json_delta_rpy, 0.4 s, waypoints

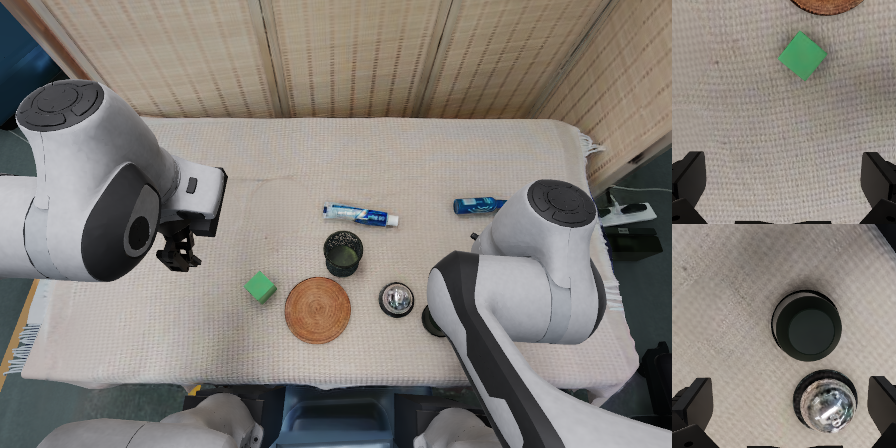R 289 -232 198, -8 -2 -100, -79 61 5, 85. L 330 251 306, 0 0 -100, -100 2 0, 85. Camera 133 3 876, 37 3 -93, 6 -100 -1

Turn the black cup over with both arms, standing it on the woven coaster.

{"right": {"position": {"x": -31.7, "y": 8.5, "z": -117.5}, "rotation": {"roll": -3.3, "pitch": 2.2, "yaw": -30.8}}}
